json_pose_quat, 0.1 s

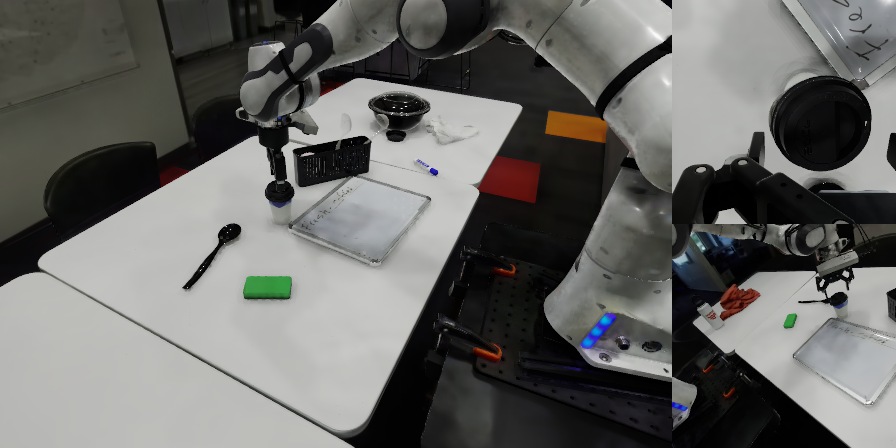R 727 -210 124, 1 0 -100, -67 75 -1, 89. Camera 193 566 654, 34 -74 -58, -91 -42 0
{"arm": {"position": [0.727, -0.210, 0.124], "rotation": [0.002, -0.357, 0.934, -0.002], "gripper": 0.089}}

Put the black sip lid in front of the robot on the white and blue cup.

{"arm": {"position": [0.723, -0.209, 0.172], "rotation": [-0.001, -0.352, 0.936, -0.001]}}
